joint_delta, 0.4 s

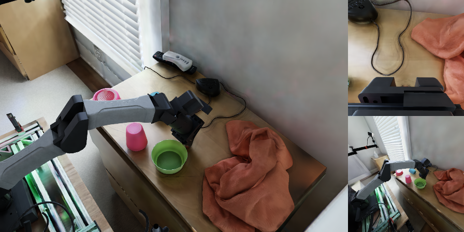R joints -9 156 140 -42 -4 -17, 598 -99 14, 53 -1 -85, 13 -99 10, 12. Camera 236 -585 881, 34 55 -76, 85 -53 0

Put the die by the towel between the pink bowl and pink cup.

R502452496502501505488
